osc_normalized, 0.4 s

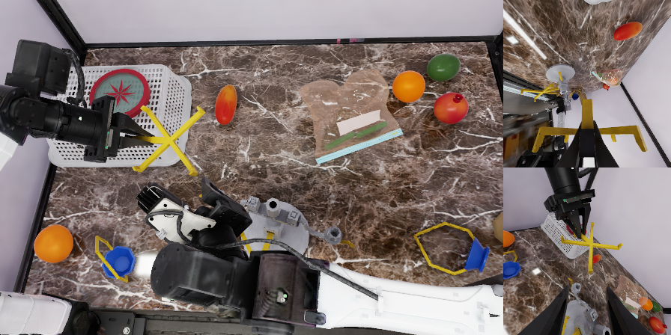R 189 127 305, 82 42 -39, 57 -69 45, 50. L 303 233 272, 17 -67 -72, 95 -8 30, 11. Camera -6 -5 850, 41 8 -91, 4 -100 -7

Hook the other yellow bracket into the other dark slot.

[0.008, 0.000, -0.002, 0.001, 0.007, -0.001, -0.07, 0.006, -0.005, 0.002, -0.002, -0.006, 0.001, 1.00]
